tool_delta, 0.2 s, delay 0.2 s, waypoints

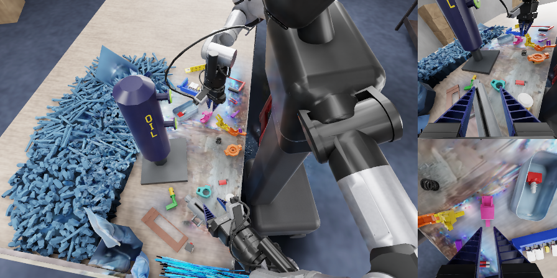R 13 835 693, -11 98 -14, -74 1 67, 25. L 12 755 230, -51 33 79, 86 24 45, 52. Camera 887, 0 85 53, 100 0 0

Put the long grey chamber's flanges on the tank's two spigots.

R500500500500500501499 L455495461493490467501
